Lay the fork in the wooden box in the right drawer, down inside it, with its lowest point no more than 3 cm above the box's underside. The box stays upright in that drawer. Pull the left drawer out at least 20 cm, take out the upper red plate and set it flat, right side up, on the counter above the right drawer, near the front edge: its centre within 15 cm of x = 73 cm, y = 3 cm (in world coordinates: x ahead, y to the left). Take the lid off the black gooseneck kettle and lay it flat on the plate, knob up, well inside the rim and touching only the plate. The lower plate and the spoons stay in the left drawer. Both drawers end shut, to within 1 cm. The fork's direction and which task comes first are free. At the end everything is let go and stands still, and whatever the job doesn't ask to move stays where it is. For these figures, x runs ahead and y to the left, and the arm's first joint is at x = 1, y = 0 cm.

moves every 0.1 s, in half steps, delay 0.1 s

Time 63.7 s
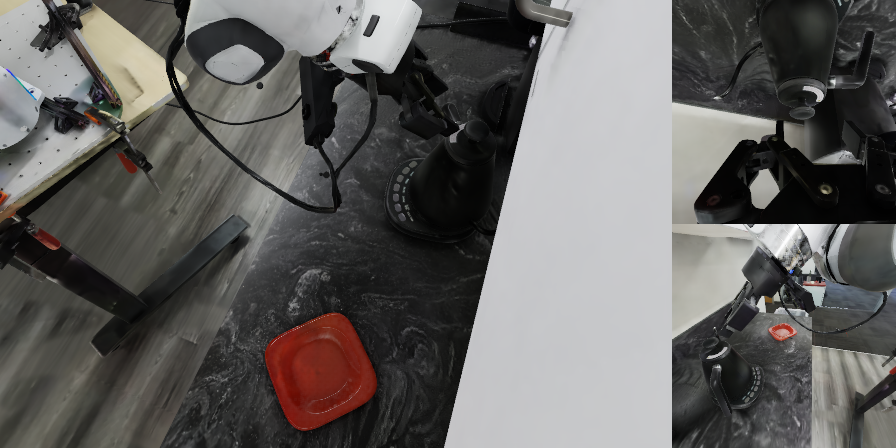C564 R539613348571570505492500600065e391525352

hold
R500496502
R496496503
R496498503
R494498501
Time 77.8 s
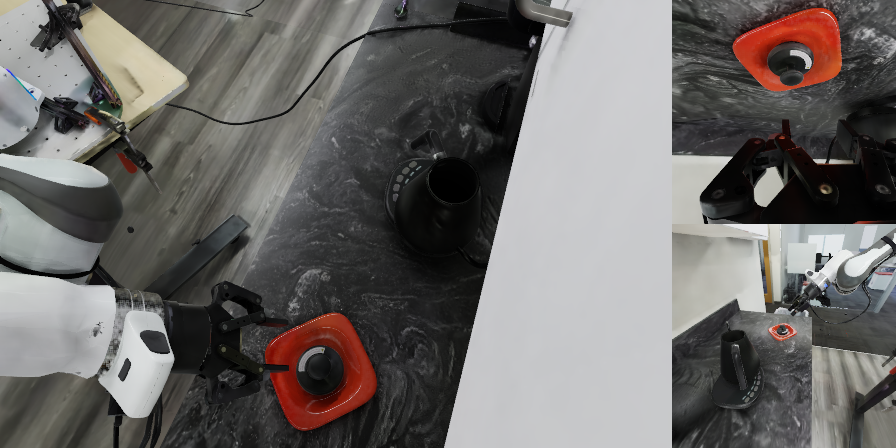C564 R485642280572569506496496600053e346547313

R562412622502528514500
R562418618501530516500
R563424611501532516500
R570436606500534514511
R578444605500534512511
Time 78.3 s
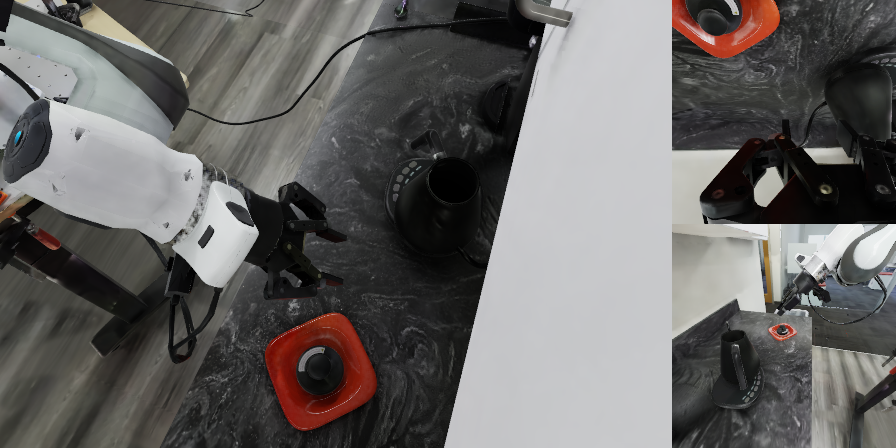C564 R503628304567574499511491599054e368527331

R589454601502532512519
R603462597504532510510
R606480590506530509518
R609498584508528511509
R589516565508522511513
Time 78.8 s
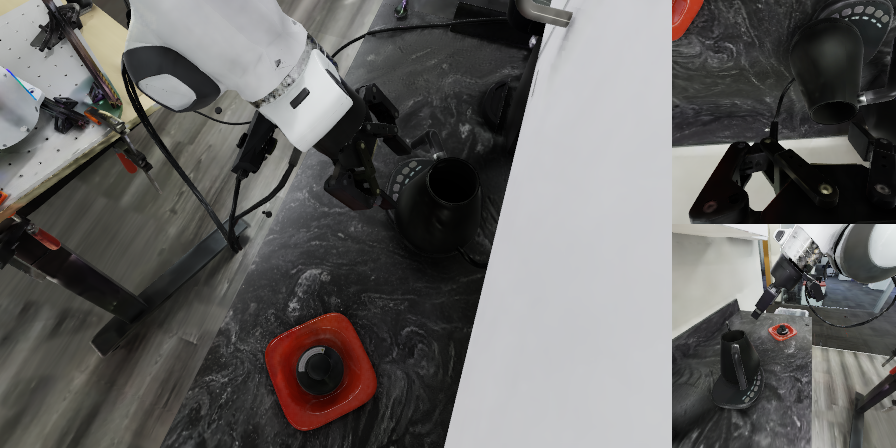C564 R523617326562578489530490595079e387518358

R574528545506518511500
R545540515504512510500
R523548494501506508500
R508550485499504508500
R499550482499502508500
